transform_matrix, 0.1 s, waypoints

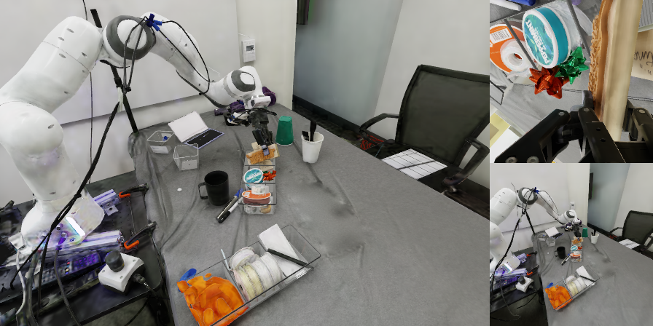R 673 -8 99, -12 -66 -74, 75 43 -50, 25. Camera 247 -725 626, 34 75 -57, 89 -45 -6
matrix: -0.645 0.755 -0.117 0.673 0.620 0.429 -0.657 -0.008 -0.446 -0.496 -0.745 0.099; gripper: 0.025

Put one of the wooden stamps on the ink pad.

matrix: -0.650 0.750 -0.124 0.668 0.620 0.428 -0.658 0.005 -0.440 -0.504 -0.743 0.169; gripper: 0.000
